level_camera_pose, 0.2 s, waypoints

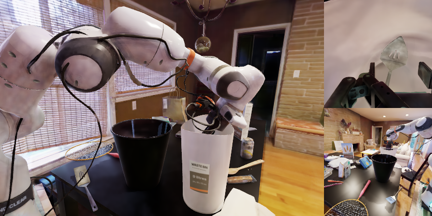R 138 290 612, -49 85 18, 44 7 89, 68. Camera 517, 0 21 98, 100 0 0
R534573403451585518544507589068

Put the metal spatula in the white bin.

R536562402452586518545507589068
